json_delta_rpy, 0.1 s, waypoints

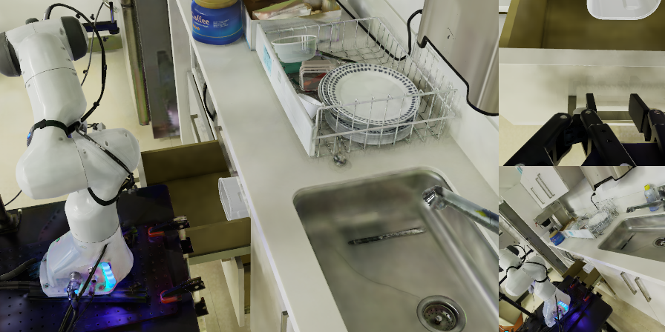R 464 -96 -229, -2 -75 -66, -100 2 1, 40. Camera -1024 -94 1139, 71 -19 -67, -26 -97 0

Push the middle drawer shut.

{"arm": {"position": {"x": 9.8, "y": -21.7, "z": -3.4}, "rotation": {"roll": -1.2, "pitch": -0.8, "yaw": 0.5}, "grip": 0.46}}
